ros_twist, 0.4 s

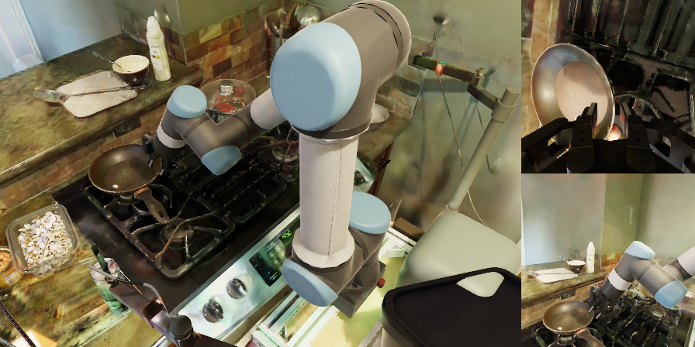R -170 511 351, -11 48 -87, 25 -83 -49, 27. Camera -534 -210 1052, 52 50 -69, 69 -72 0

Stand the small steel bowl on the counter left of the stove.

twist: {linear: {x: 0.264, y: -0.035, z: 0.084}, angular: {x: -0.11, y: -0.51, z: 0.23}}
gripper: {position: 0.028}
